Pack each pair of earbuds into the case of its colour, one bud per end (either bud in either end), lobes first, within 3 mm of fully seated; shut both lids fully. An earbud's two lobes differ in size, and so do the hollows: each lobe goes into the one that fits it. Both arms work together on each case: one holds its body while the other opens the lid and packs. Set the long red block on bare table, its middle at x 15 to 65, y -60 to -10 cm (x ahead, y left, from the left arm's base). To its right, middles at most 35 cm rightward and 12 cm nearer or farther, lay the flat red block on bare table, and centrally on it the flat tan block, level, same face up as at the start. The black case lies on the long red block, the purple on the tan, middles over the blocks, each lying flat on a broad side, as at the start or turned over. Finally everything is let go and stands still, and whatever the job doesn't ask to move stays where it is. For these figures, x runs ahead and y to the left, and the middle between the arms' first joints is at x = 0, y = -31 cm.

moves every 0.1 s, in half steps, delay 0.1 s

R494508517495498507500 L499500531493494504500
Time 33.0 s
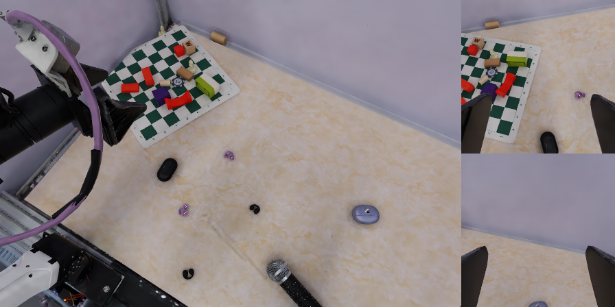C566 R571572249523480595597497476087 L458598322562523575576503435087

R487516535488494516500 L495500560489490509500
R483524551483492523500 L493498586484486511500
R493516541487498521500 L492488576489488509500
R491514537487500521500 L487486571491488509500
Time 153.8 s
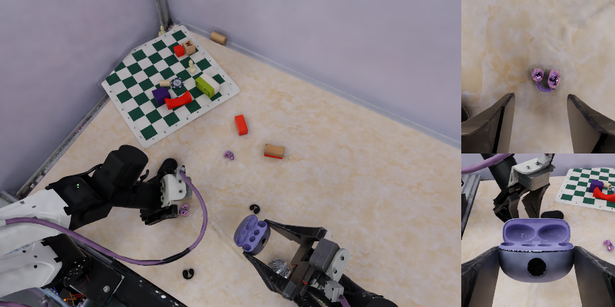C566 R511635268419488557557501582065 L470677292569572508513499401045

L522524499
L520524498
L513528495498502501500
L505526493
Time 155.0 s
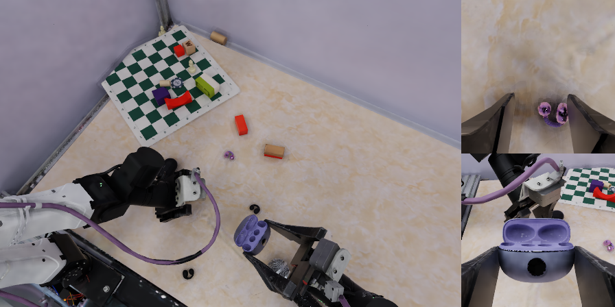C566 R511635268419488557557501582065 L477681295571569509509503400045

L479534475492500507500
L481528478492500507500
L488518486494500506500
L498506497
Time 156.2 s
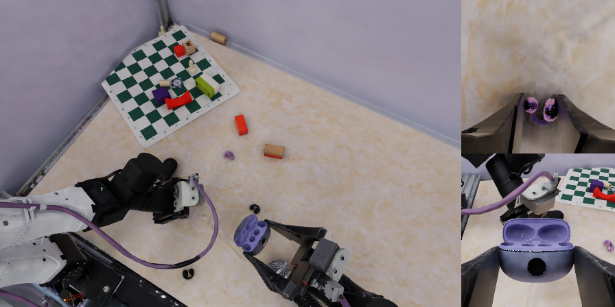C566 R511635268419488557557501582065 L475685292570572506509500400028

L497500499500500500472
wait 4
L500472500
L503442501
L507422496501512502490
L519404501502520499490
L529424498502534499490
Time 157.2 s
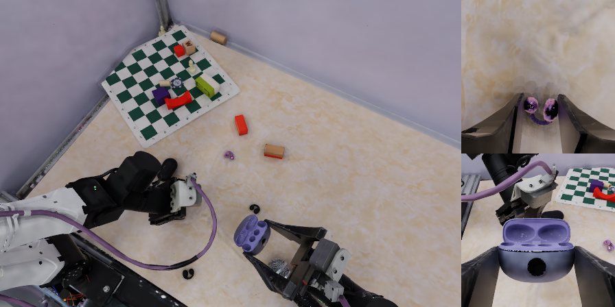C566 R511635268419488557557501582065 L474680291568573505509499400028

L527454483501546502490
L530480472498556501490
L534492470497560499490
L538508474499556494490
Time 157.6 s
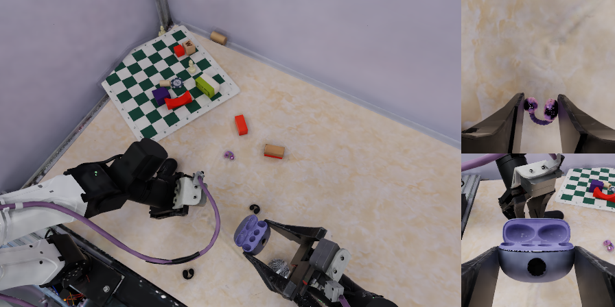C566 R511635268419488557557501582065 L476675290566575494492499400028

L539516480500548488490
L536516487501538486490
L534512495503528485490
L533506502505520484490
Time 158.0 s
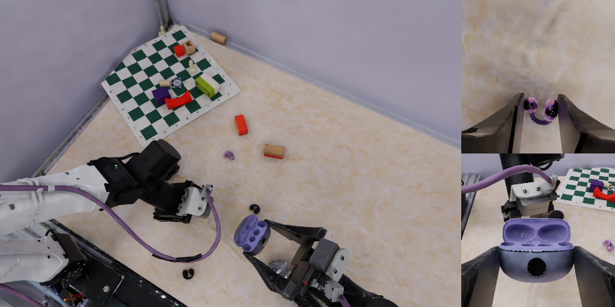C566 R511635268419488557557501582065 L477680287562576480474495404028

L531506501505514484490
L525508500503510485490
L520508495500510488490
L517510493499510489490
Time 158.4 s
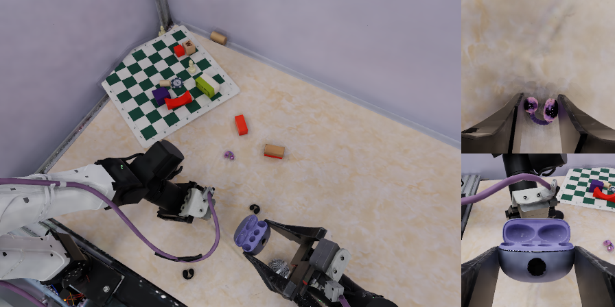C566 R511635268419488557557501582065 L479683288563574479471498404028

L518510495500508491490
L515512494500508491490
L514510492498508492490
L514506492498508492490
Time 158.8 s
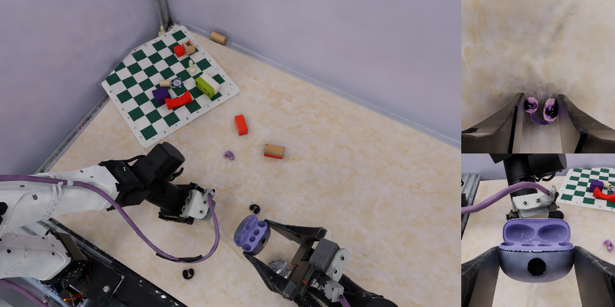C566 R511635268419488557557501582065 L480685288564574479470499405028

L512502493498508492490
L511502491499508494490
L509502491497508495490
L509502491497506495490
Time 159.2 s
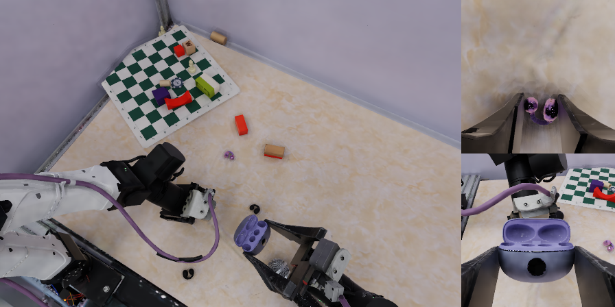C566 R511635268419488557557501582065 L480685288565573479470500405028

L508502489497506495490
L506502490498506497490
L502502492
L501502493
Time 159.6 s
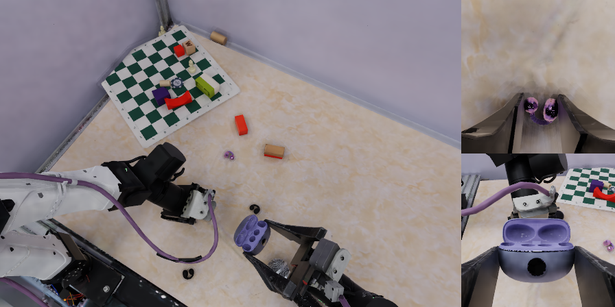C566 R511635268419488557557501582065 L481685288566572478468500405028

L498502497
L496502497498500501524
L496502497498500501524
L496502497498500501523
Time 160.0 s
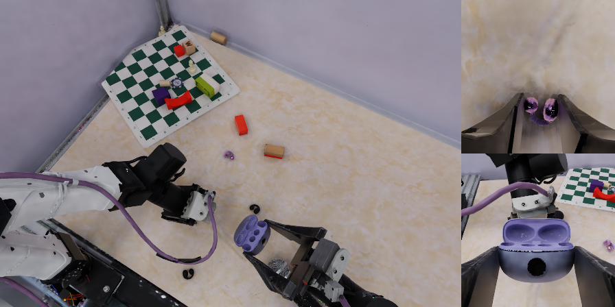C566 R511635268419488557557501582065 L482685287566571477467500406038

L496502497
L495502498
L495502498
L495502498
L496502497
L496502497
L496502497
L496502500
L497502499
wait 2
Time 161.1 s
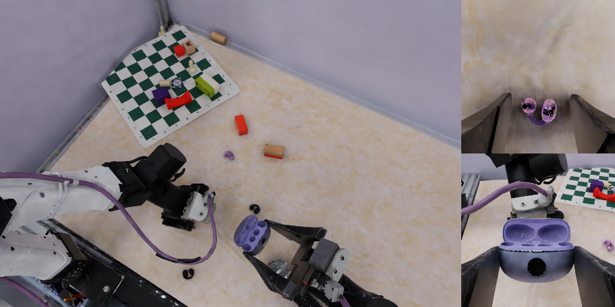C566 R511635268419488557557501582065 L482685287566571476466500406051

hold
L498482501
L498464501
L489434504
L484404513
L495396524498500480495
L502402533496498463495
